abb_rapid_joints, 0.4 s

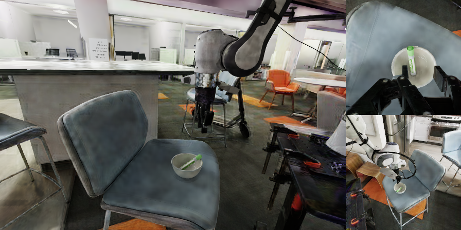R joints 1 22 4 -135 -11 155 -15, 495 55 214, -3 -5 -100, -50 86 -3, 44. Camera 400 668 485, 32 -88 -34, -93 -36 5
MoveAbsJ [1.5,21.7,4.5,-135.1,-11.1,155.2,-15.5], vmax, fine, tool0;
g_MoveTo 44.2;

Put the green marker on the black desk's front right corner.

MoveAbsJ [-0.2,33.4,5.4,-128.1,-12.6,161.3,-21.7], vmax, fine, tool0;
g_MoveTo 44.3;
